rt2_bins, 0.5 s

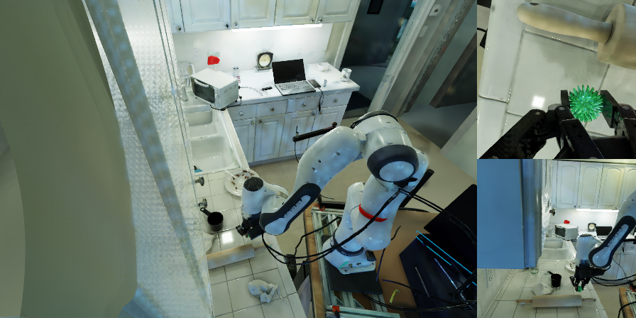R 412 -28 51, 0 0 -100, 82 57 0, 33. Camera 419 492 1012, 6 -72 -69, -100 -9 0

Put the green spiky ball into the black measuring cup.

0 207 105 155 127 127 177 255
